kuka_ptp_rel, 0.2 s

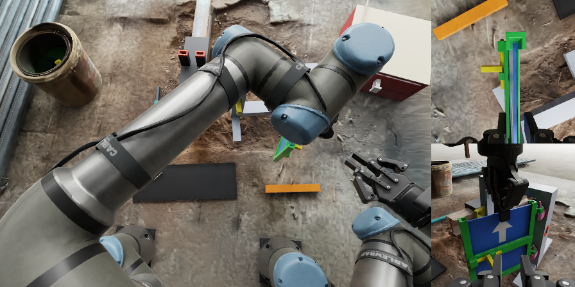R joints -133 -69 -144 -46 157 -79, 295 -368 272, 70 62 -35, 67 -74 2, 22. L joints -129 -108 -82 -77 90 -200, 408 -250 245, 3 -1 -100, 33 95 0, 21. Camera 159 -57 831, 27 6 -96, 8 -100 -4

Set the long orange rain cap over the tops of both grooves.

L: PTP_REL {A1 -0.27, A2 0.51, A3 3.47, A4 -3.84, A5 0.28, A6 0.99}
L: GRIP(45.6)
